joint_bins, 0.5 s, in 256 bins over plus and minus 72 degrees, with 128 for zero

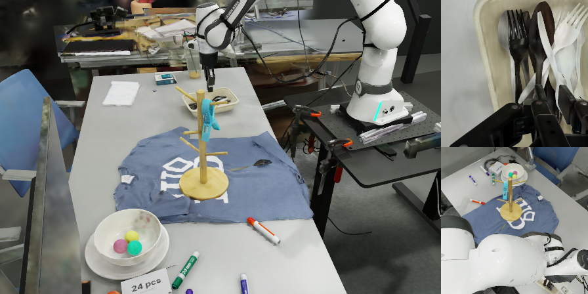R joints -34 39 -5 -106 5 144 -36, 494 -396 96, -2 1 -100, 10 99 1, 20. Camera 918 1086 892, -25 -78 -58, -95 30 0

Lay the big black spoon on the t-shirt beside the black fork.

128 135 129 131 129 133 128 57
